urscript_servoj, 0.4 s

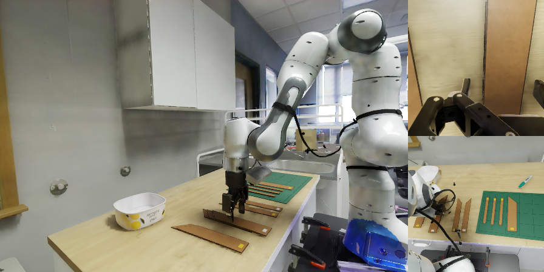R joints 24 -2 3 -154 0 153 28, 374 191 23, 1 1 -100, 2 100 1, 75. Camera 49 797 362, 60 -80 -7, -80 -60 -4
servoj([0.4137, -0.0266, 0.0510, -2.6801, -0.0039, 2.6642, 0.4816])
rq_move(28)

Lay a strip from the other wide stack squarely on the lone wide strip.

servoj([0.4181, 0.0156, 0.0557, -2.6500, -0.0258, 2.6634, 0.5253])
rq_move(29)
